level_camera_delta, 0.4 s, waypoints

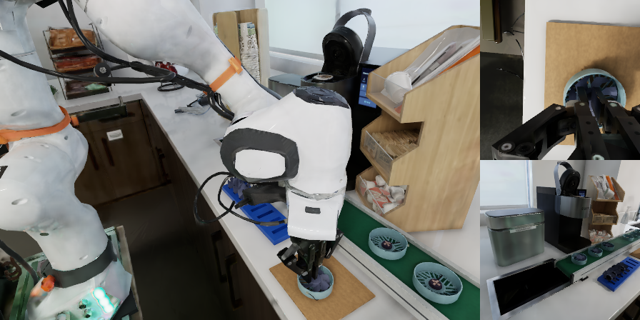R 87 453 365, -2 100 2, 87 1 49, 8. Camera 488, -5 48 88, 100 10 0

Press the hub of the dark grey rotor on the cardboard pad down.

R510480498497500499504
